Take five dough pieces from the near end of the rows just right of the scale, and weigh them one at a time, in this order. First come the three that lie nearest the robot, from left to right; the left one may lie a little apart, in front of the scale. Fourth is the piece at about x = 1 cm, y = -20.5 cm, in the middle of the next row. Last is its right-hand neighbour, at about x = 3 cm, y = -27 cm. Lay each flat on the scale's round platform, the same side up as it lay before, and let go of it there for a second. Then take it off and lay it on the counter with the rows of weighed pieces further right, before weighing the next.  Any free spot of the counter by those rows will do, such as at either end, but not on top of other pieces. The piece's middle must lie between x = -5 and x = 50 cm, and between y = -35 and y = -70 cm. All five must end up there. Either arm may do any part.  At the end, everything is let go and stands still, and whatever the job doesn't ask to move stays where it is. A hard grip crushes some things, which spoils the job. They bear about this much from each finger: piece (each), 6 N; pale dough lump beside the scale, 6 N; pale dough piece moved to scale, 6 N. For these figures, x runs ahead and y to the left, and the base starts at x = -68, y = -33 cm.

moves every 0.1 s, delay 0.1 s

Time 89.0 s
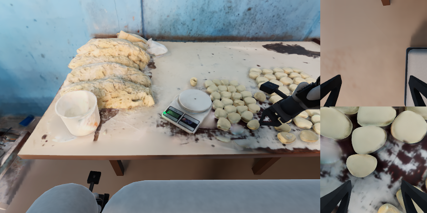C546 R601620345482595526583500555066e613518267 L431691290478592532597524500090e459604206

R483503500500493500500
R494501499
R499500499
hold
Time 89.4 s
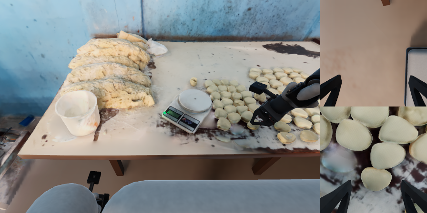C546 R594621346479595525578500563066e612518269 L431691290478592532597524500090e459604206

hold
R500505499
R500510499499499500500
R500514500
R501517499
R500515499
R500513500
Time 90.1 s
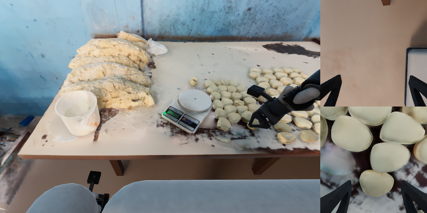C546 R594625346479595524577501564066e612520271 L431691290478592532597524500090e459604206

R501509501
R501508501
R501504501501500500482
R501502501501500500482
